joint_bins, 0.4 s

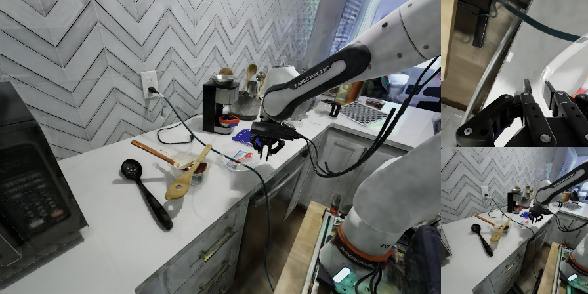R joints -18 -23 -1 -154 0 132 53, 362 -126 54, -2 0 -100, 95 30 -2, 21. Camera 153 501 488, 48 -70 -53, -81 -59 5

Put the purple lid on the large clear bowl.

128 123 129 148 127 102 129 60
